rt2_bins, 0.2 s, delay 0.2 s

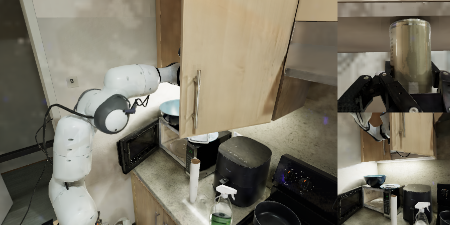R 813 -94 720, 88 -15 -45, 17 99 1, 54. Camera -134 -590 986, 65 64 -42, 70 -71 0

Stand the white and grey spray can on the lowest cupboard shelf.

0 128 128 128 128 128 128 217
